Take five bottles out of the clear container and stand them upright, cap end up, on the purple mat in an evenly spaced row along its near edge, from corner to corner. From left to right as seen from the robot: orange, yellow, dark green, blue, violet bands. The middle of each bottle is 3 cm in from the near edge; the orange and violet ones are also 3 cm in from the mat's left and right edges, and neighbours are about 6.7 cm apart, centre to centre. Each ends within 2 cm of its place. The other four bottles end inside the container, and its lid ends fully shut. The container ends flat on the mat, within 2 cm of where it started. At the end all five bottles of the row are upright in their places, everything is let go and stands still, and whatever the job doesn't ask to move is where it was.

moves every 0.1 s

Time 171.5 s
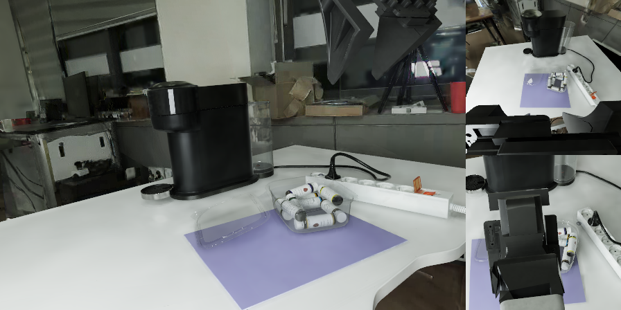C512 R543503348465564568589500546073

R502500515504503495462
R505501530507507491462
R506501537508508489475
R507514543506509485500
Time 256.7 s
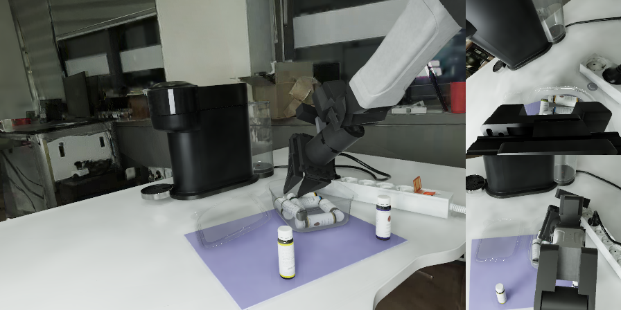C512 R532563412454563563588539526034

R500512499
R500513498498500499500
R500511498
R500512498
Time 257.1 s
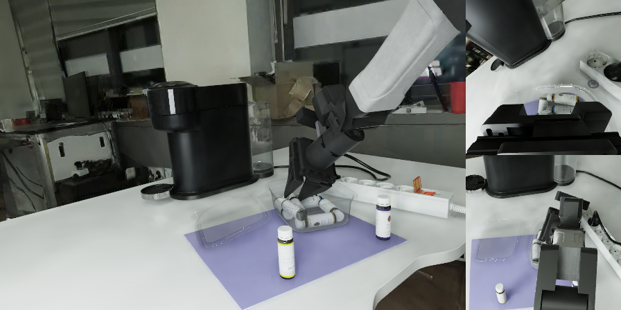C512 R532565411454564562589539525034

R500513497498500499500
R500514497
R500515497498500499500
R501516496497500499500
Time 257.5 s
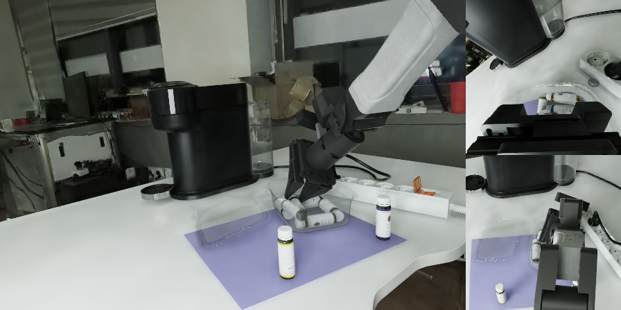C512 R532566411455564562589539525034

R501518496497500499500
R501520495496500499500
R501523494496500499500
R500500500500500500500
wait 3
R501511497498500499500
R501520495496500499500
R501522495496500499494
R501523494495500499494
R501524494495500499494
R501524493495500498500
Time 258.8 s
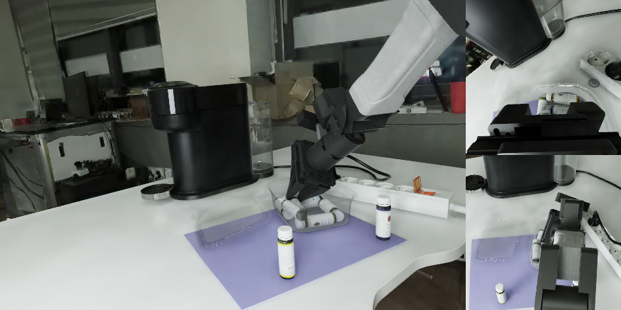C512 R532566411454563562588540525025

R502525493495500498484
R502525493495500498485
R503525492494501498490
R503524493495501497492
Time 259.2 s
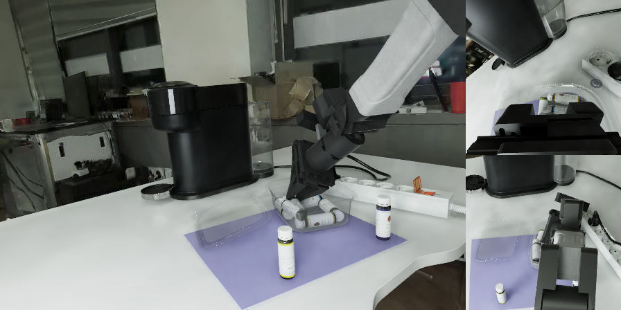C512 R531566411452563562588541526018

R504508501498501498492
R504491509502501499492
R506489512
R509488515
R510472516503501499490
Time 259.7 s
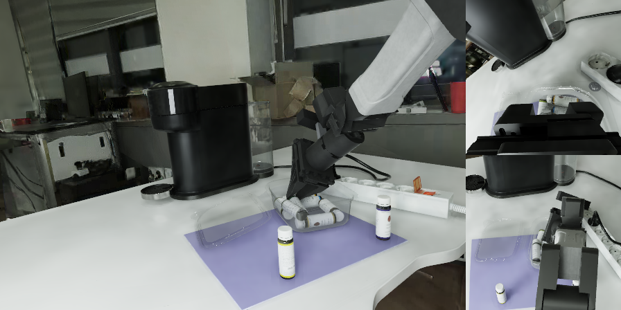C512 R532565413453563562588541526018

R510457515505501499490
R508447512505501499490
R504439509505500499490
R502427507506500500490
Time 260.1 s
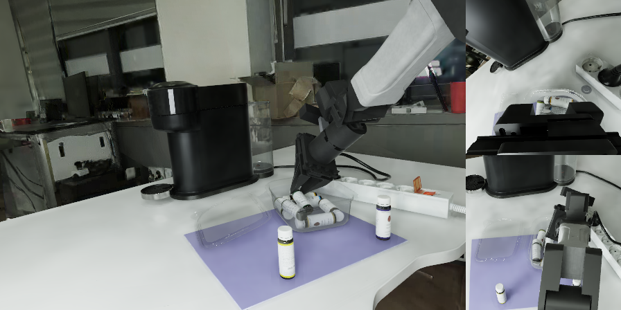C512 R534563414454565561588540524018

R501429508507500500490
R501420509509500501490
R501429509510500501490
R501431509510500501490
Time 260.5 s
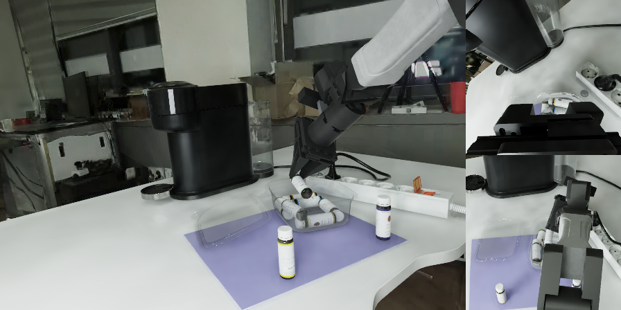C512 R534554414454565560588540524018

R501433509510500501490
R501444508509500501490
R502453506508500500490
R502460504507500500490
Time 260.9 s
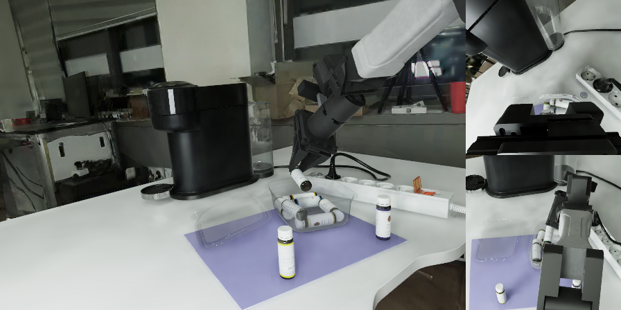C512 R534551414454565560588540524018

R502464504506500500490
R502466505506500500490
R502468505506500500490
R502470505506500500490
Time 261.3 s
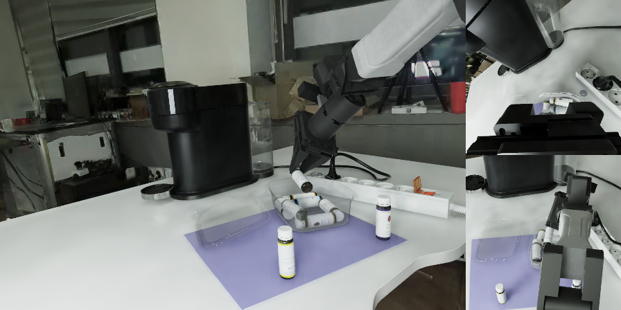C512 R534551414454566559589540523018

R502471505506500500490
R502471505506500500490
R502471505506500500490
R502471505506500500490
R502471505506500500490
R502471505506500500490
R501472506506500500490
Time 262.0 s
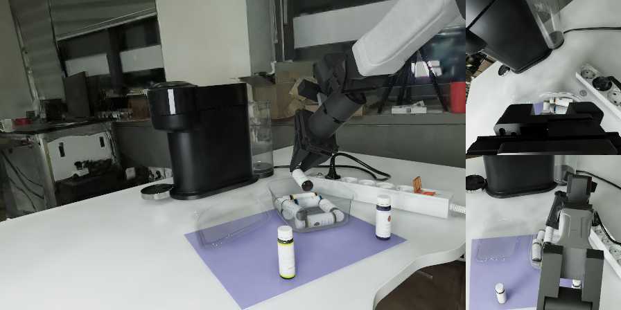C512 R535549414454566560589540524018

R501475506506500500490
R501483505504500500490
R500494503
R501502502
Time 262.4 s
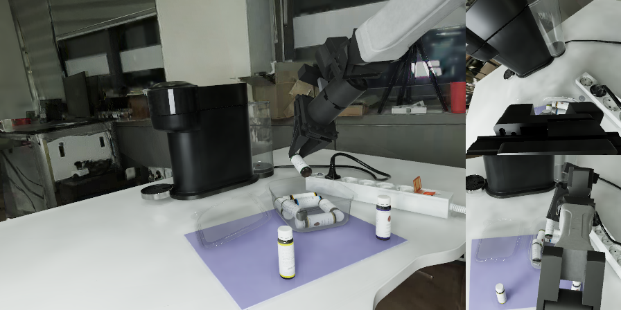C512 R535543415454563563588539526018

R500506500
R500506499
R500505499
R500505499
R500505499
R500505500
R500505500
R500504500
R500505500
R500505500
R500504500
R500504500
R500504500
R500505500
R500505500
R500505500
R491496492502493499490
R481487484506485498490
R475487476507478496490
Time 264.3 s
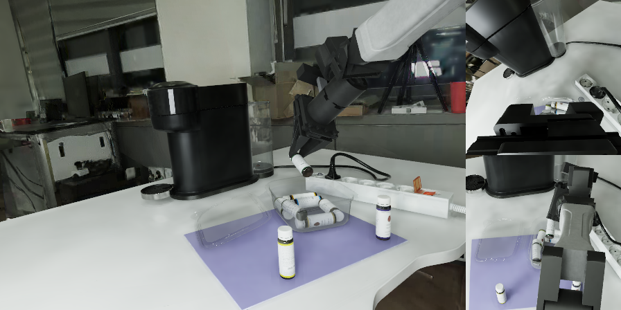C512 R535543415453563562588536530018

R472487468507473496490
R466485461507470496490
R464481458507468496490
R464475459508468496490
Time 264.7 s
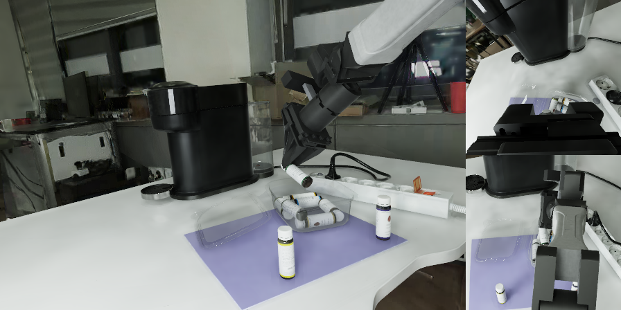C512 R530546408445565553582530549018

R466471462510468497490
R468476462509468497490
R469483461507468497490
R469488459506468496490
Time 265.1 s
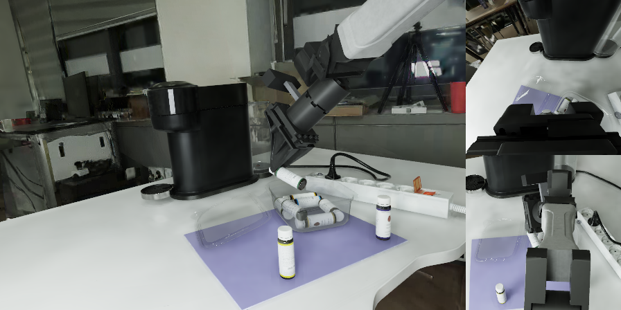C512 R522545400436566541567522571018

R469489458505468496490
R469487460506468496490
R469485462507468497490
R470487463507469497490
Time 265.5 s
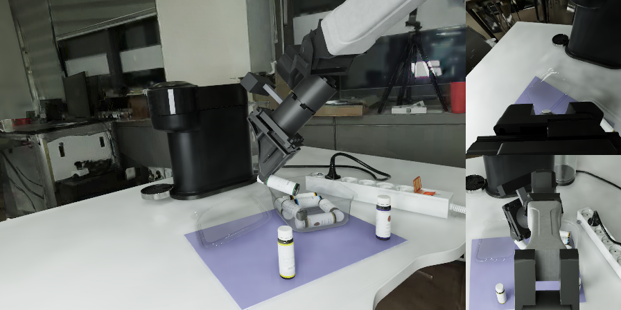C512 R515546390432570523544514589018

R471492461506469497490
R472495460505469497490
R472498460504469497490
R473501462504470496490
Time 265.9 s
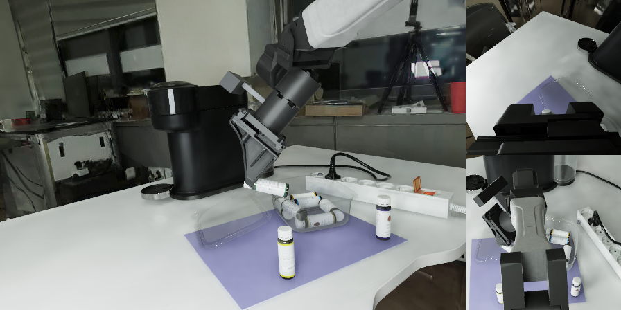C512 R508544381432573509518505598018

R475506463504470494490
R476510461502470494490
R478513460502470493490
R479512461502471493490
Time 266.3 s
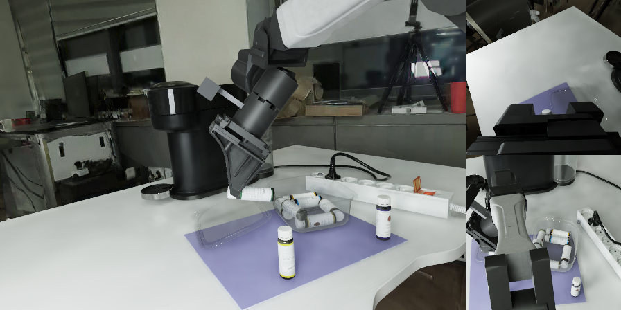C512 R501546372436577494491500600018

R480512462503471493490
R482516466504471493490
R485521470504471492490
R488530475504471492490
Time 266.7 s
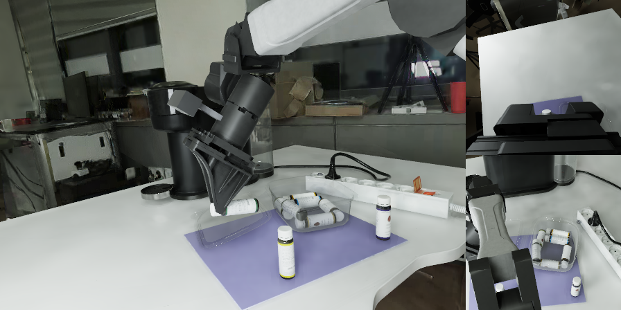C512 R494550364444581481464497593018

R491536478505471491490
R493539479504472491490
R493538481505473492490
R493538484504477494490
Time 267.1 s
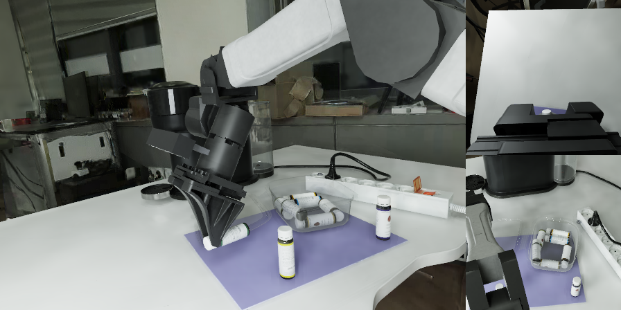C512 R491562359457585471441498581018

R494539486503481495490
R497534491501489497490
R499529495499494499490
R499521496499497500490
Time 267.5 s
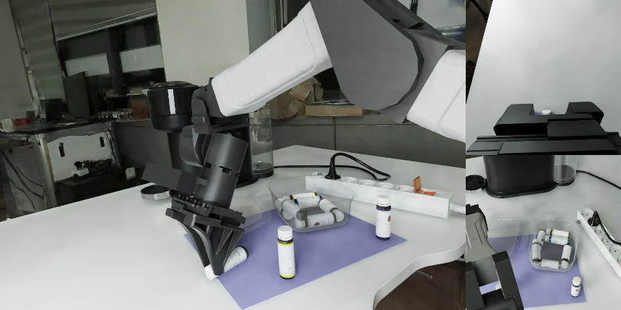C512 R492571357463587466433500574018

R499519496499498500490
R500519492498498499490
R503518489496498498490
R501510492498498499490
R499502494499498500490
R499503493499498500525
R499503494499498500525
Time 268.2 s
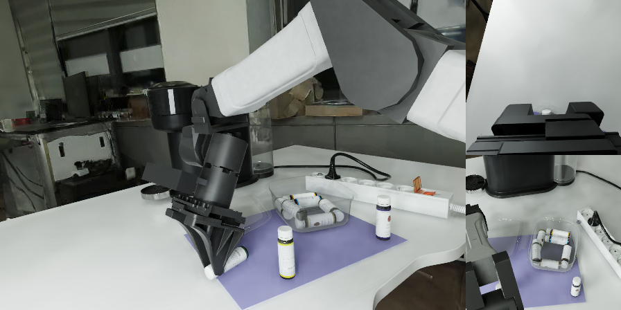C512 R491571357463587466433500574031

R499503493499498500521
R499503493
R499503493
R500503493
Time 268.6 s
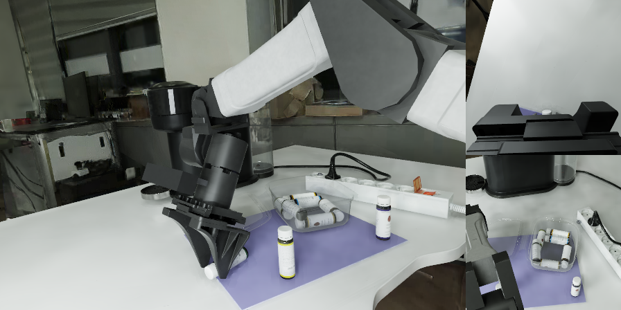C512 R492571357463587466432500574043

R500502495
R499500497
R495490506508500498500
R494483513516501494500
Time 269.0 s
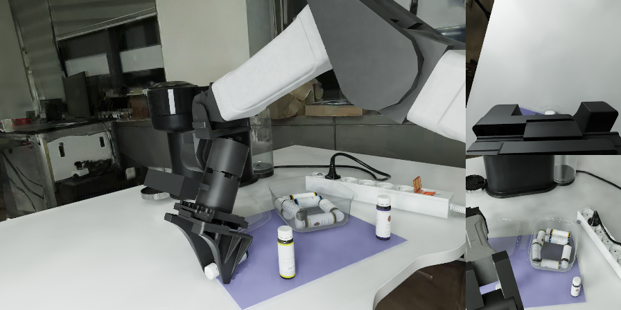C512 R493573355466588466432502573043

R497486514520502488500
R499488514521502485500
R503488515521503483500
R507488516521504482500
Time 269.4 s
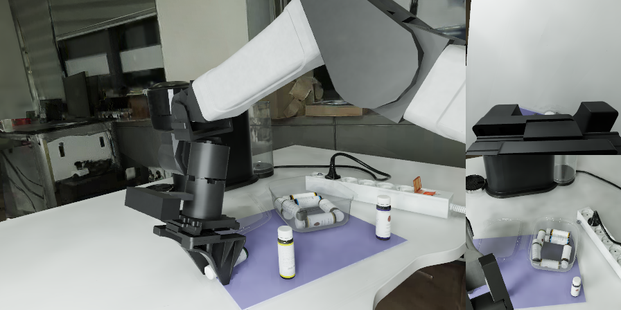C512 R493574356480596478430502571043

R508487517522504482500
R508486518523505482500
R507487517523505482500
R507487517523505482500
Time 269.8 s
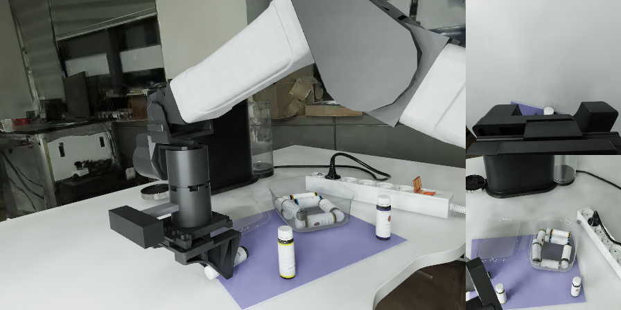C512 R494571358497600497430500571043

R508491515522504482500
R511497511520504481500
R513503507518505480500
R512504506516505481500
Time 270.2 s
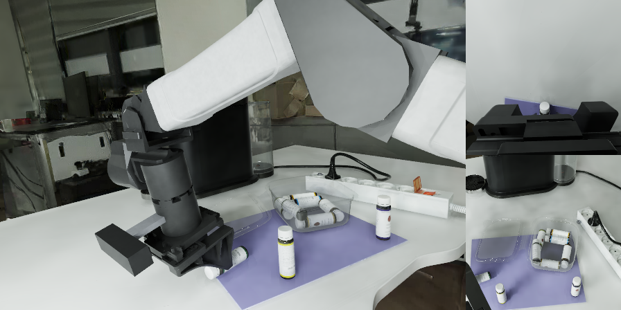C512 R494570361510598514430497571043

R509503504513504486500
R507501502509503490500
R508501501505503493500
R510505500502503494500
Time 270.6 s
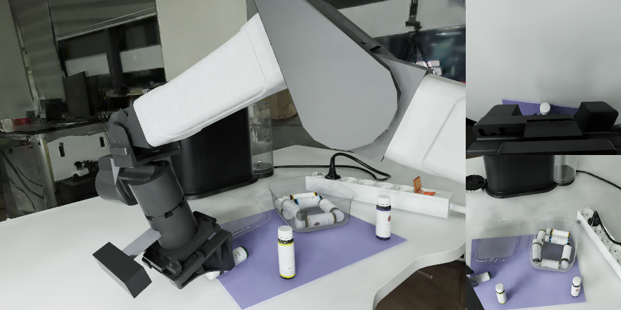C512 R496570362520595523430498571043

R510508499500503495500
R510508499499503496500
R509507499499503496500
R508506499499502497500
R507506499499502497500
R506505499500502497500
R506505498500502497500
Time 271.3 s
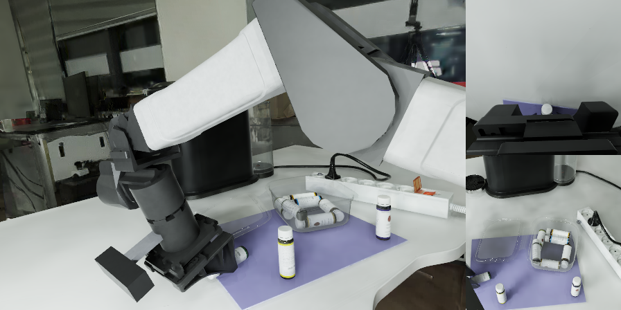C512 R497571362522595523430499571043

R505505499500502497500
R504503500
R502501501
R500498501
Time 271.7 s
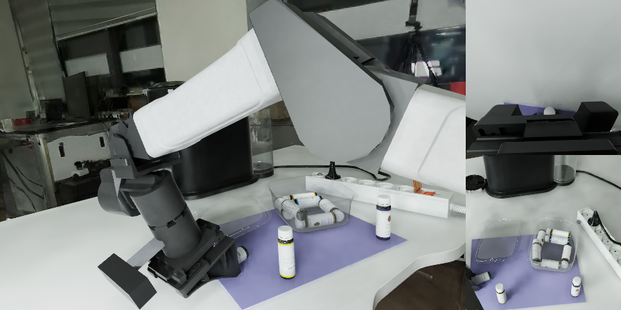C512 R498573361525594522430501572043

R499498501
R499498501
R499498501
R499499501
R499499501
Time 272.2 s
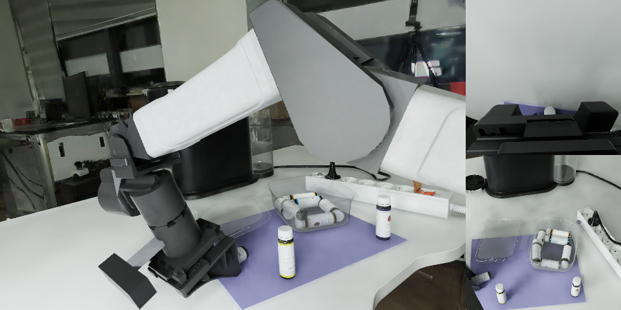C512 R498573361525594522431501572043

R498499501500500501467
R498499501500500501467
R499499501500500501480
R500501499500500500490
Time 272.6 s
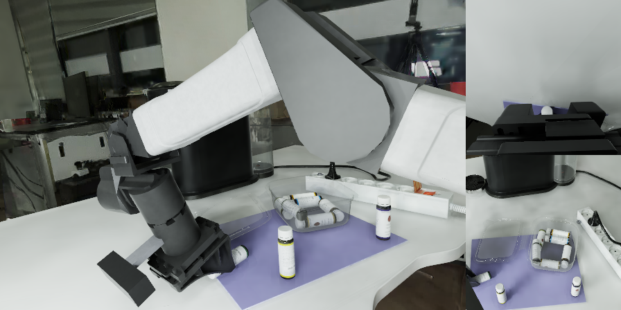C512 R497572361524594523431500572020

R500501499499500500490
R501501499499500500490
R498483498497503507490
R494465497496506515490
R492452498494508522490
R489438501494509527490
R489430504495509530490
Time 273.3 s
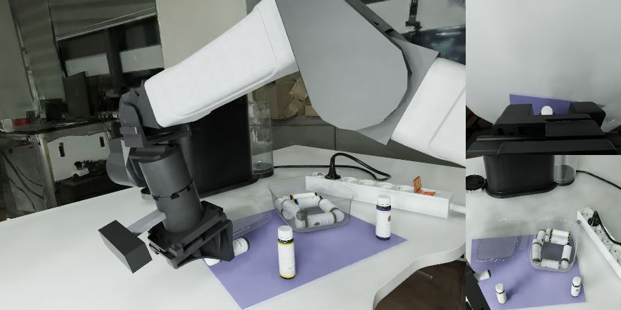C512 R498567361516597516435498576020

R491433503495508531490
R498440499493507530490
R500446499492507530490
R502449500493507531490
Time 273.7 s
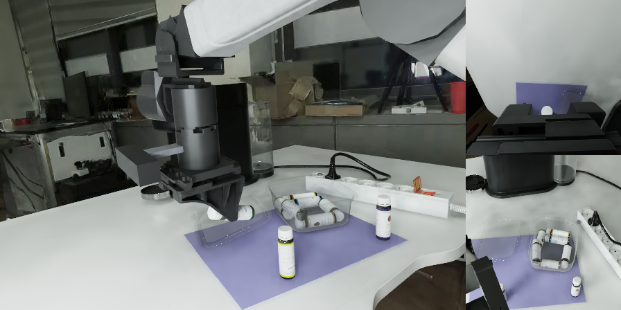C512 R500551362495599509445489583020

R503448500493507532490
R505450501494506532490
R505452503496505533490
R509461503496504533490
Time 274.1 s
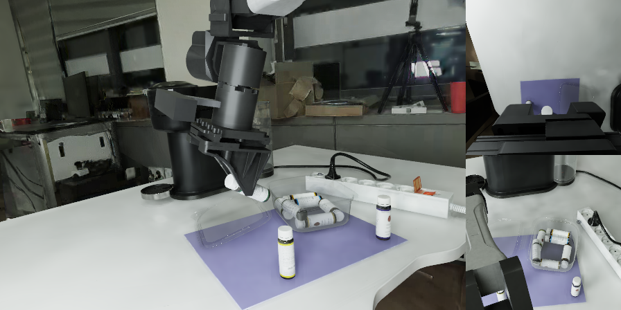C512 R508541362470595501458485590020

R512468502496504533490
R515473503497504533490
R515474504498504533490
R514473506499504533490
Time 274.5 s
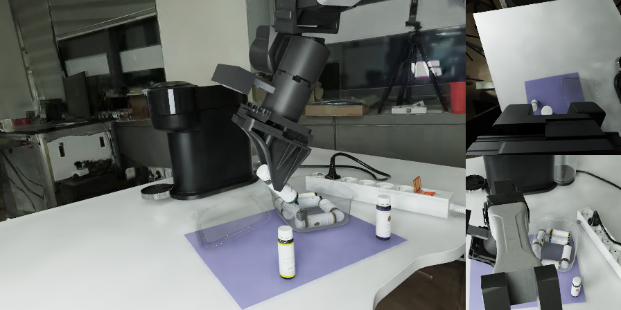C512 R519540361449586496473488595020

R513472507501503533490
R511484507500504532490
R510496506498505531490
R505506506498504531490
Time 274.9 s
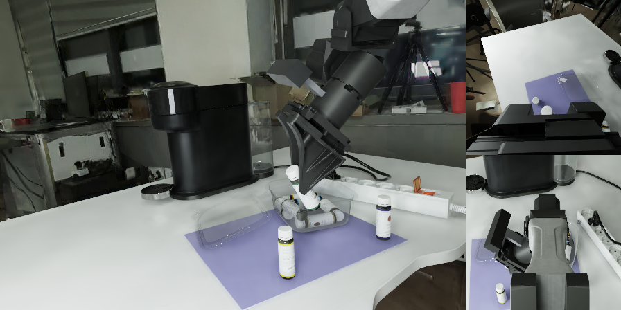C512 R527543362432573496485491599020

R501509508500505531490
R498512509501505531490
R498516509500506530490
R498519509500505528490
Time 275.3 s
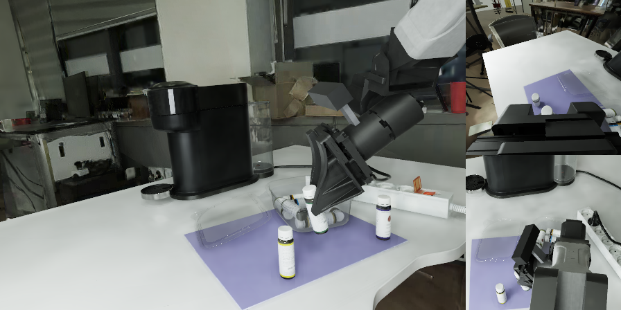C512 R531553362415553499497497600020

R498521508499505525490
R497517506500504520490
R495512505502503516490
R494502506504501512490
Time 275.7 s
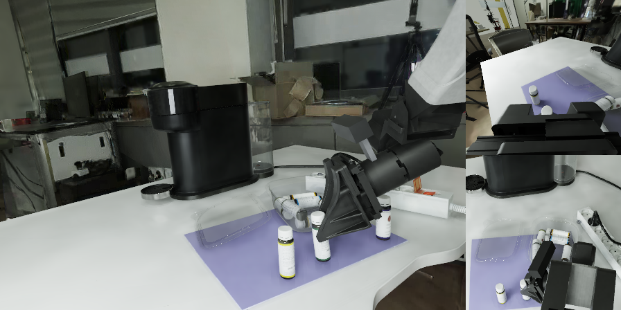C512 R532563362409540503504503600020

R495501505505499509490
R497502504505499507490
R498502502503499505490
R498505499502499504490
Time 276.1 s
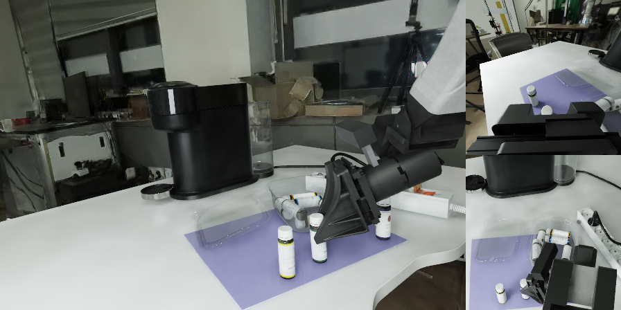C512 R532563363407536503504502600020

R498508498501499503490
R499508496500499502490
R500509493499499501490
R500505495500499500490
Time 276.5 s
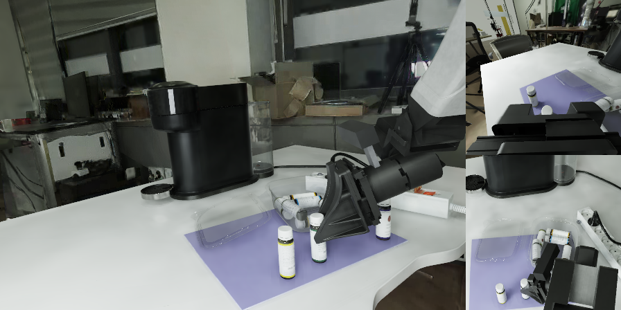C512 R532563363406534503504502600020

R500500497502499500490
R500500496
R500501496
R500501496
R500501496
R500501496
R500501496
R500501496
R500501497
R501501497
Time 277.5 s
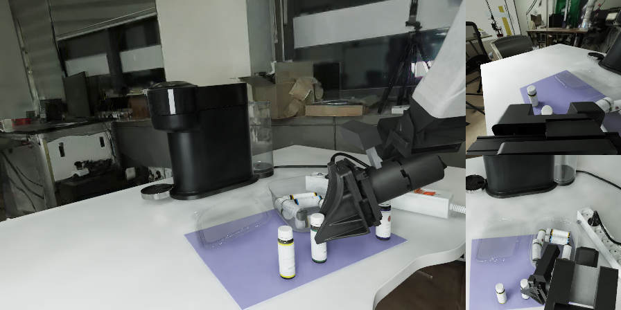C512 R532563363406533503504501600020

R500501498
R500501498
R501501498500500499527
R500501498499500499527
